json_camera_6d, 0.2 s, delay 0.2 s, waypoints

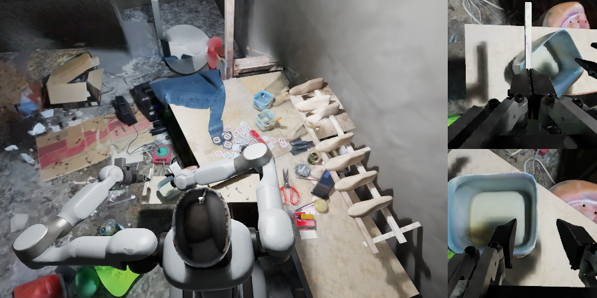R -257 173 1443, -28 12 95, 80 -52 30, 44. L -396 164 1377, 30 16 94, 95 -15 -28, 4. Camera 1391, -1 -47 -88
{"right": {"position": [-0.257, 0.173, 1.443], "rotation": [-0.537, -0.842, -0.049, 0.797, -0.525, 0.300], "gripper": 0.044}, "left": {"position": [-0.396, 0.164, 1.377], "rotation": [-0.096, -0.977, 0.192, 0.949, -0.148, -0.277], "gripper": 0.004}}

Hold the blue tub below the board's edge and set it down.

{"right": {"position": [-0.261, 0.174, 1.453], "rotation": [-0.525, -0.850, -0.044, 0.802, -0.511, 0.309], "gripper": 0.045}, "left": {"position": [-0.396, 0.164, 1.377], "rotation": [-0.096, -0.977, 0.192, 0.949, -0.148, -0.280], "gripper": 0.000}}
